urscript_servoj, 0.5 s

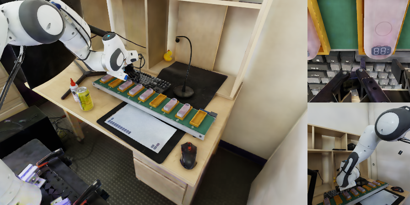R joints 24 53 -12 -88 0 165 20, 774 178 41, 41 -3 -91, 4 100 -1, 46. Camera 86 -468 632, 62 45 -64, 58 -81 -1
servoj([0.4188, 0.9326, -0.2079, -1.5426, -0.0010, 2.8715, 0.3473])
rq_move(123)

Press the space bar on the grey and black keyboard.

servoj([0.3850, 0.7424, -0.1706, -1.6470, 0.0052, 2.7471, 0.2840])
